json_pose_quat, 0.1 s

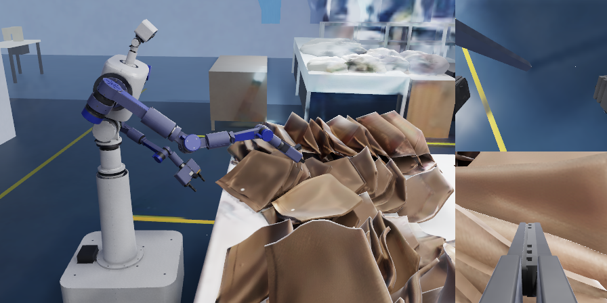R 907 -143 185, 75 24 -61, 31 -95 1, 0. L 391 311 -143, 64 -5 -77, -56 -72 -41, 82. Base. Camera 519 -2032 923, 2 94 -34, 100 -2 0
{"right": {"position": [0.907, -0.143, 0.185], "rotation": [0.067, -0.886, -0.145, -0.435], "gripper": 0.000}, "left": {"position": [0.391, 0.311, -0.143], "rotation": [0.102, -0.869, 0.359, -0.324], "gripper": 0.082}, "base": [0.000, 0.000, 0.000]}

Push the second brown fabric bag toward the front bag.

{"right": {"position": [0.907, -0.143, 0.179]}, "left": {"position": [0.389, 0.301, -0.141], "rotation": [0.111, -0.854, 0.390, -0.327]}}
